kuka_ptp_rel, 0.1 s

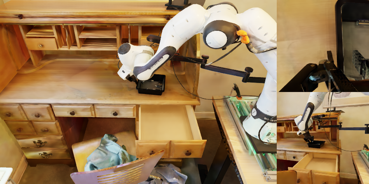R joints -12 48 -14 -90 -23 133 -90, 594 -353 37, -20 -40 -89, -98 10 17, 37. Camera 557 660 788, 3 -77 -63, -100 -4 0

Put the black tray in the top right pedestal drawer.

PTP_REL {A1 -0.12, A2 0.05, A3 0.11, A4 0.20, A5 0.16, A6 -0.20, A7 -0.15}
GRIP(0.0)
